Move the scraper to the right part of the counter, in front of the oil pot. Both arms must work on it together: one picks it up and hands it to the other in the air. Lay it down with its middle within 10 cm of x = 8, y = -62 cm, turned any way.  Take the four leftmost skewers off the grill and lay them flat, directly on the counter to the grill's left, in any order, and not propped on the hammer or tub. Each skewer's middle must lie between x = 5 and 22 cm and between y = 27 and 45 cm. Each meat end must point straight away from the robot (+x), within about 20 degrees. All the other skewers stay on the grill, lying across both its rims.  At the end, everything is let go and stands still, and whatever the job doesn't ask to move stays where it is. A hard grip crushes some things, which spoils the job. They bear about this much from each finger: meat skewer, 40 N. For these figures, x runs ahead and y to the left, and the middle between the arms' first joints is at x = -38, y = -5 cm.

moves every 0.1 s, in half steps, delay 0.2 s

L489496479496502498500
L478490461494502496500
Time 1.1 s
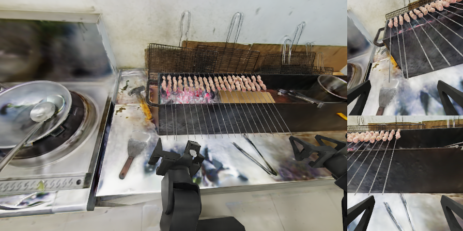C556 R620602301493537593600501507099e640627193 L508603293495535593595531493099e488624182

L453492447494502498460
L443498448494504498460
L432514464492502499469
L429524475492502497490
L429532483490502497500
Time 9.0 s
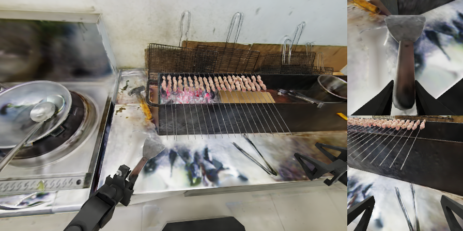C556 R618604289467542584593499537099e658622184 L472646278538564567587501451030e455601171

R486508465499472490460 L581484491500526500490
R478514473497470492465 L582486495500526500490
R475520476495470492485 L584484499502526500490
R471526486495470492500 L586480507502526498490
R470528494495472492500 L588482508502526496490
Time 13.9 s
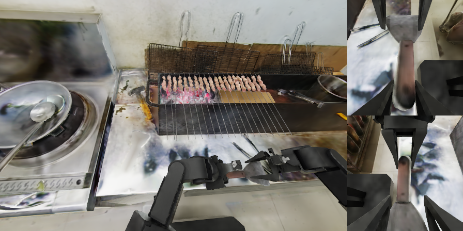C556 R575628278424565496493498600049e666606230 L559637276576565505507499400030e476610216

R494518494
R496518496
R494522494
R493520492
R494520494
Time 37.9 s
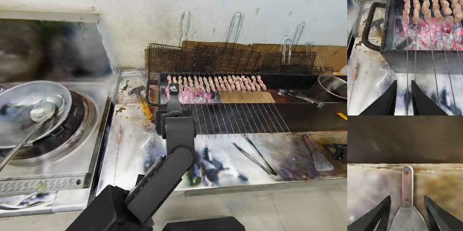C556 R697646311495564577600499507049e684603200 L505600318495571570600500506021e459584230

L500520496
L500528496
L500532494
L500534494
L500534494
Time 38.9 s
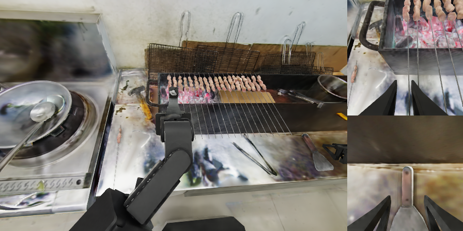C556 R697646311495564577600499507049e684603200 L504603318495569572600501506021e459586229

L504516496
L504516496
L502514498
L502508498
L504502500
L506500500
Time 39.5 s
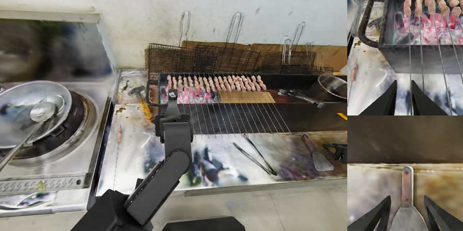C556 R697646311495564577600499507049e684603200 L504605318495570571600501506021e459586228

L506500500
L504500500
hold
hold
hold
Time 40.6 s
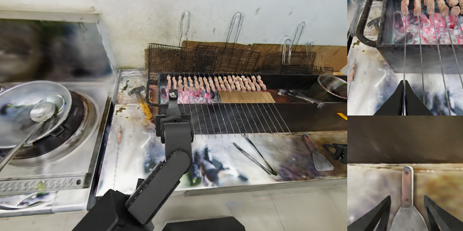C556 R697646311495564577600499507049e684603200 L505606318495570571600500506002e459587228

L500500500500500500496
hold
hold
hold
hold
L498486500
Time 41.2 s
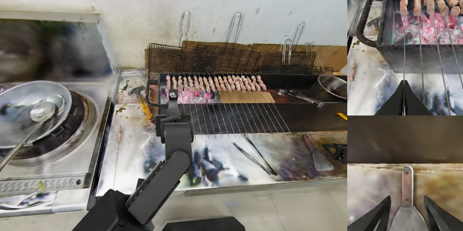C556 R697646311495564577600499507049e684603200 L505606318495570571600500506001e459587228

L498472500
L488452501
L478436501
L478442503
L478458505508498503499
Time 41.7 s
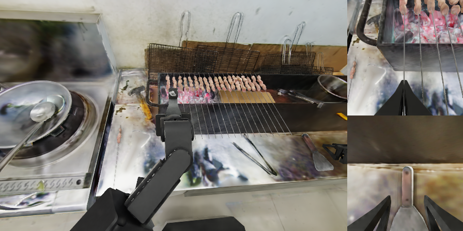C556 R697646311495564577600499507049e684603200 L505604317496573568600500506001e459586229

L486480501
L490484499
L492484499
L492484499
L490484501
L492488501
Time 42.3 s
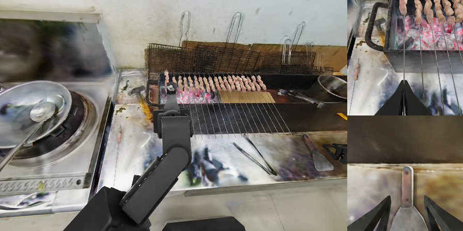C556 R697646311495564577600499507049e684603200 L503599317496572570600500506001e458584229

L496494502
hold
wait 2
L481498491
L459498481
L436500470
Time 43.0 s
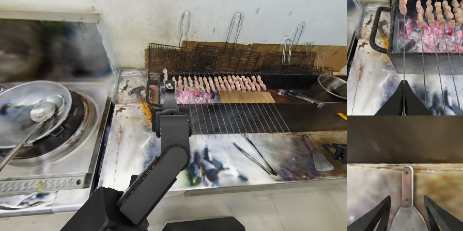C556 R697646311495564577600499507049e684603200 L502598317495571571600500506001e456582228

L430508466
L434514462
L436510464
L432510466
L432516466
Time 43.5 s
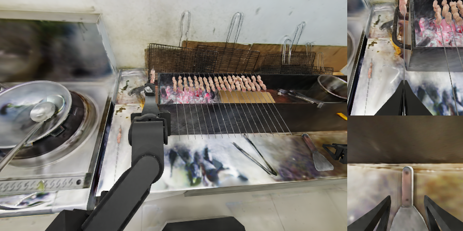C556 R697646311495564577600499507049e684603200 L488595312495570571600501506001e448579218

L436528462
L440536462
L446550463
L452558465494496500499
L460572467492496499499
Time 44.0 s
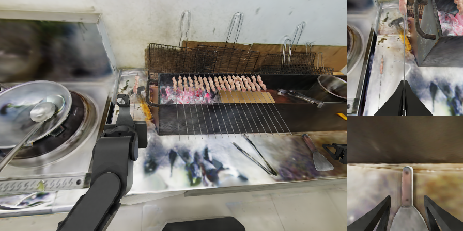C556 R697646311495564577600499507049e684603200 L473598305495569572600501506002e440575204

L464576472494496500499
L466584472492496497499e504522464
L468586474492496497499e506524466
L469586476494494498499
L475588476494496498499
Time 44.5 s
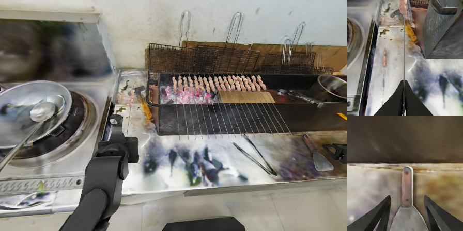C556 R697646311495564577600499507049e684603200 L467612298496570572600501505002e438575194

L480590475492496497499
L480592473492494497499
L486594473494496496499
L488598471492498496499
L484600469490496495499
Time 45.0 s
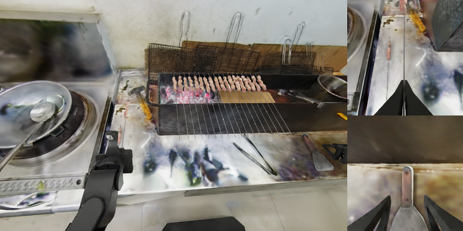C556 R697646311495564577600499507049e684603200 L461626295494570572600503506002e439578189

L484598471492496497499
L488600467492496497499
L490606463490498495499e523540485
L496580470490498497499e519532487
L492572475492494497499
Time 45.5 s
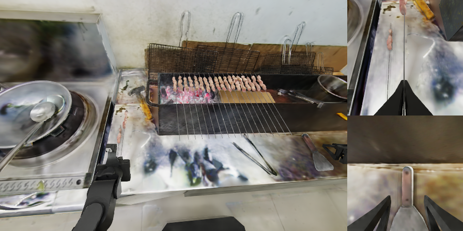C556 R697646311495564577600499507049e684603200 L458642291495570571600502505002e441582187

L491556485
L491566481494496500499
L497554480494498498499
L505552482494500498499
L505552482494498498499
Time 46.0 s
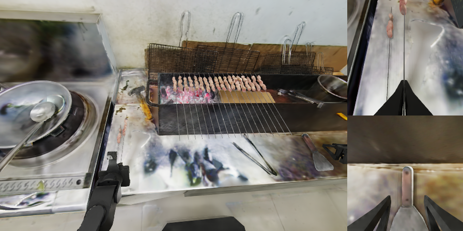C556 R697646311495564577600499507049e684603200 L455652289494571570600502507002e443586186

L507556480492498497499
L511550483494500498499
L507544486
L507542486
L509544487
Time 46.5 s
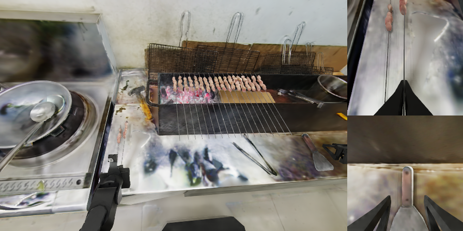C556 R697646311495564577600499507049e684603200 L454657288495572570600501507002e445588187

L509542487
L509536487494500500521
L509530487496500500521
L511524489496500498516
L511526489
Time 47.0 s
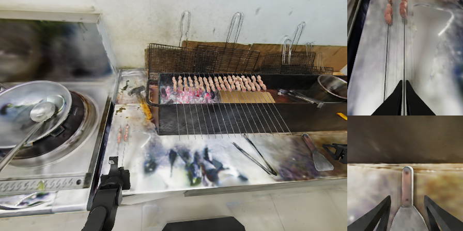C556 R697646311495564577600499507049e684603200 L454661287494572569600501507012e445589187

L511526489
L511526489
L509520491
L504510494
L500504496
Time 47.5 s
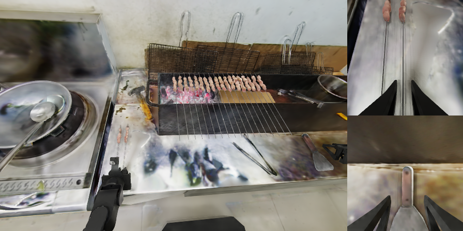C556 R697646311495564577600499507049e684603200 L455663287495572569600501507021e446590187

hold
L500504498
hold
hold
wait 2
L502476500
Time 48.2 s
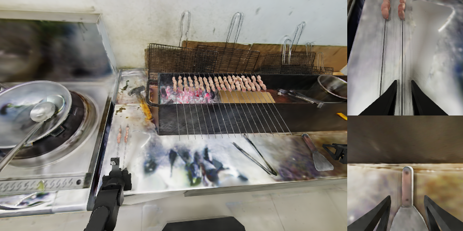C556 R697646311495564577600499507049e684603200 L455663286495573568600501507021e446590187

L504450500
L519408511
L525376522508504501500
L534360534512504501500
L546364537510504499500
L555366542510506499500
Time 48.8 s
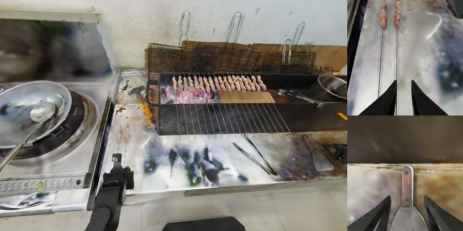C556 R697646311495564577600499507049e684603200 L460652286494575566600501507021e444587186

L551354547512506501500
L547354543512506503500e496488530
L548360539512506503500e500492534
L552364539512504499500
L561364542512506497500
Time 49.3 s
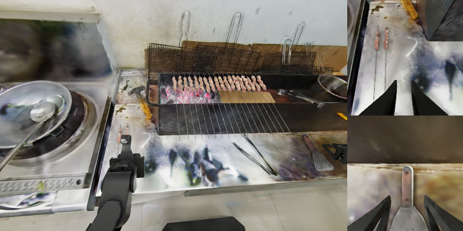C556 R697646311495564577600499507049e684603200 L471627292495576565600502505021e443584192

L570374540512506497500
L574386539510506499500
L576412539508508499500
L570428540508508499500
L564454538504504498500
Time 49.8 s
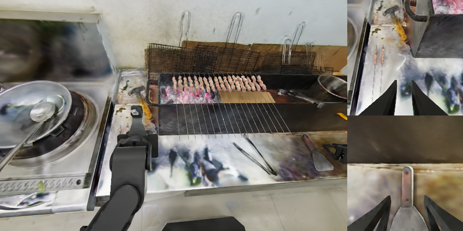C556 R697646311495564577600499507049e684603200 L483602301496573568600501505021e445583205

L564464540506504498500
L563476544
L553484543
L532488530e515482543
L528492526e512480537
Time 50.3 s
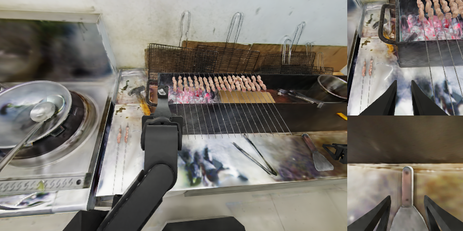C556 R697646311495564577600499507049e684603200 L499594310499571570600500501021e453585221

L525500524
L522500527
L521496521
L509500515
L499506512e496486506
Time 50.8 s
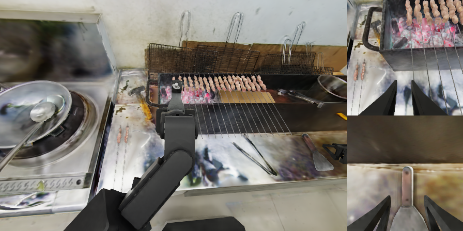C556 R697646311495564577600499507049e684603200 L507595315500572570600500501021e458584229

L501512510e496488506
L504510504
L494504506
L498508506
L502512506
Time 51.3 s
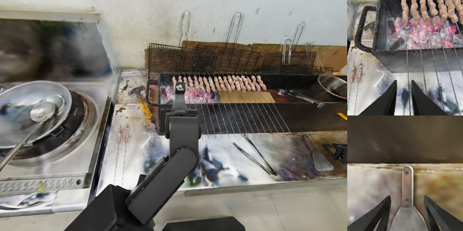C556 R697646311495564577600499507049e684603200 L509598317499571571600500501021e459584231

L504510504
L504506502
L500504500
hold
hold
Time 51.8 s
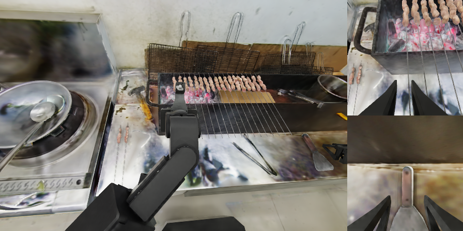C556 R697646311495564577600499507049e684603200 L509599318499570571600500502021e460584231

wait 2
L506502500500498500500
L512502501500494500500
L516500501500494500500
L512494503
L500490504
L496490504
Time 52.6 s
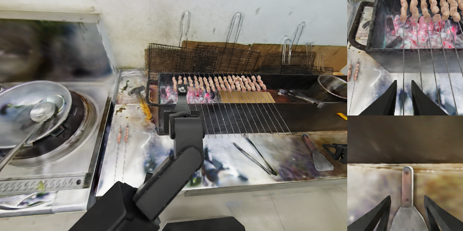C556 R697646311495564577600499507049e684603200 L511601318498571570600499504021e462585233

L496490504
L496494502
L498494502
L498494502
L498494502
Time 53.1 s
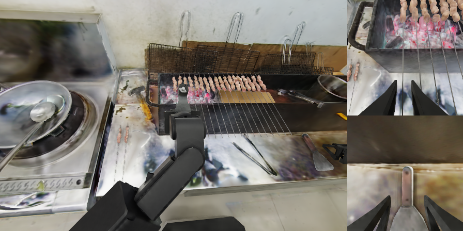C556 R697646311495564577600499507049e684603200 L511601318497571570600500505021e462585233

L500494502
L498494502
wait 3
L498502500
L496504500
L498510500
L498514500
L498524498
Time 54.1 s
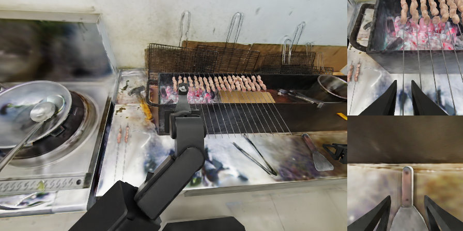C556 R697646311495564577600499507049e684603200 L511600318497570571600500505021e462585233

L496528498
L496534494
L499540492
L501532492494498500485
L500524494494498500485
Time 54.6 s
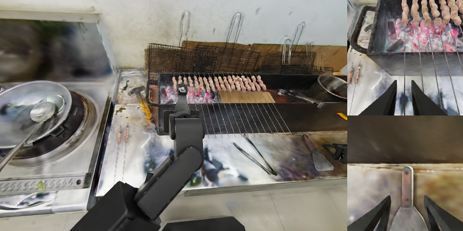C556 R697646311495564577600499507049e684603200 L510601319496569572600501505021e462586233

L504518496496500498493
L504516496
L504516496
L504516494
L504516494496500500496
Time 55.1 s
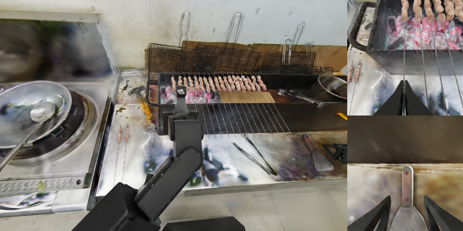C556 R697646311495564577600499507049e684603200 L510603319495569572600501506002e462586232

L504514496
L504512496
L502514496
L500512496
L498498496
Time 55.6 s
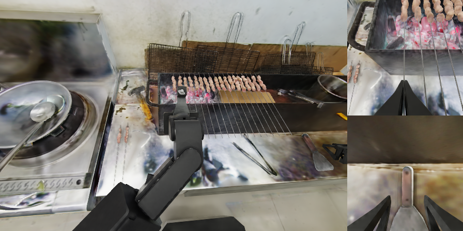C556 R697646311495564577600499507049e684603200 L510603319496569572600500505002e462587232

L498484496
L488462497
L480440499
L480442503506502500499e474460504
L480454505510500501499e476466502
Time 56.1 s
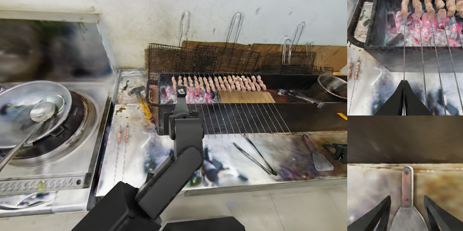C556 R697646311495564577600499507049e684603200 L510603318496573568600500506002e462586233

L482458507512500505499
L494466504508502503499
L494466504508502503499
L494464506508500503499
L494472504506500502499
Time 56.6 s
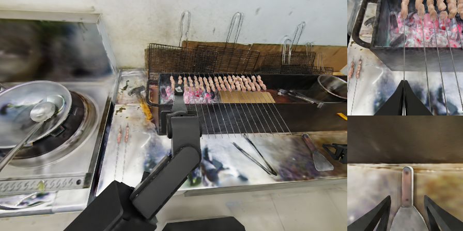C556 R697646311495564577600499507049e684603200 L509601317496573568600499506002e460583233

L496486502
L496496500
hold
hold
hold
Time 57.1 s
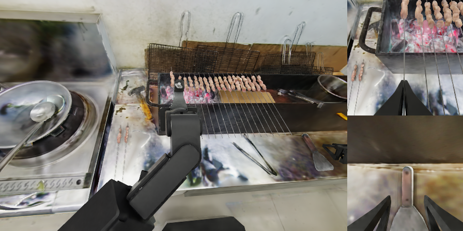C556 R697646311495564577600499507049e684603200 L508597318496571570600500505002e459581233

L478498493
L457498483
L434500474
L426500471
L428508467
L430506468498496498499
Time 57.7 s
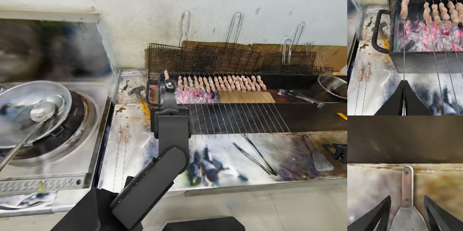C556 R697646311495564577600499507049e684603200 L500595315496570571600501504002e453579227

L426504469
L428502469
L428510467
L430518466500496498499
L436534466
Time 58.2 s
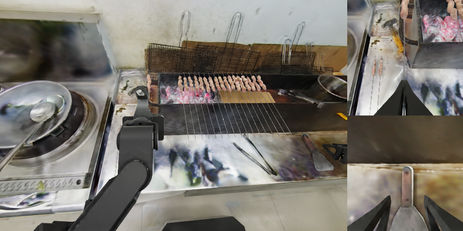C556 R697646311495564577600499507049e684603200 L483595309496570571600501505002e444575213

L442546464
L454560467496496500499
L460570469494494500499
L474576474494496498499e504526466
L476582474494496500499e508530468
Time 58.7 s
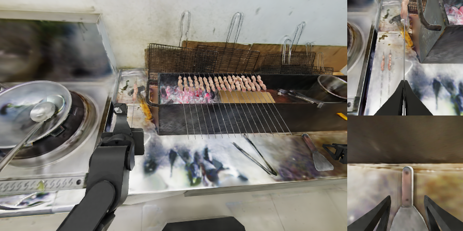C556 R697646311495564577600499507049e684603200 L472603301496569572600501505002e438572200

L479584479496494500499
L487584481496496498499
L493588480496496498499
L493592478494496496499
L495594478494496498499
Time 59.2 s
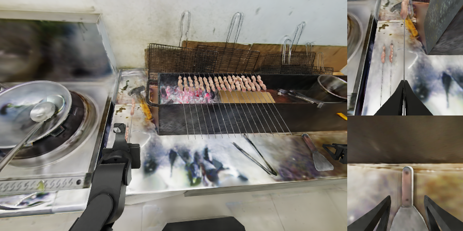C556 R697646311495564577600499507049e684603200 L468619296495570571600502505002e439576194

L494594476492496497499
L496596474492498497499
L496600472492498497499
L496602470492496497499e525546484
L498602470492496499499e527548484
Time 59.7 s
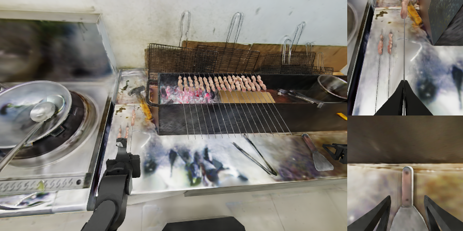C556 R697646311495564577600499507049e684603200 L467635293495570571600501506002e441581191

L500596472494496498499
L493576482496496498499
L491566481494496500499
L497550484494496500499
L505548484494498498499
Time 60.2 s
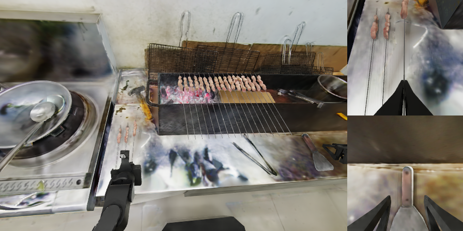C556 R697646311495564577600499507049e684603200 L466651289495571570600501506002e444588189

L507548486
L505552484
L505548484
L507542484
L507542486
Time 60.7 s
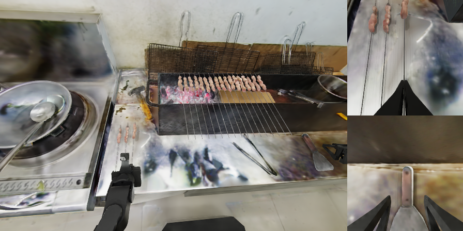C556 R697646311495564577600499507049e684603200 L465656289495572569600501506002e446590189

L509542487
L507542484
L507534486496498500521
L507528486496498500521
L509526489496498498516
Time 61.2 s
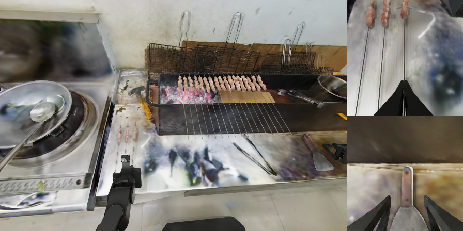C556 R697646311495564577600499507049e684603200 L465660288495572569600501506004e447591189

L509526487
L509526487
L509526487
L507520488
L500510494
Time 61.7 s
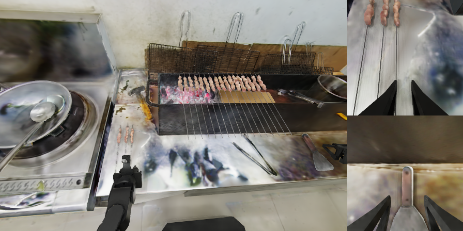C556 R697646311495564577600499507049e684603200 L465662288495572569600501507021e448592189

L498504498
hold
hold
hold
hold
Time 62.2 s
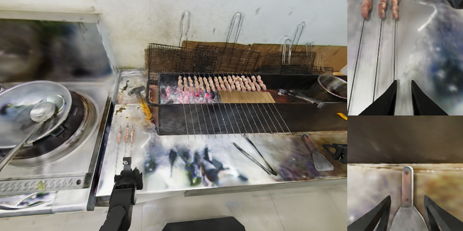C556 R697646311495564577600499507049e684603200 L466663287495573568600501507021e448593189

hold
L500474502
L502450502
L519408511
L525374524508504501500
L534360536512504501500
L548362541510504501500
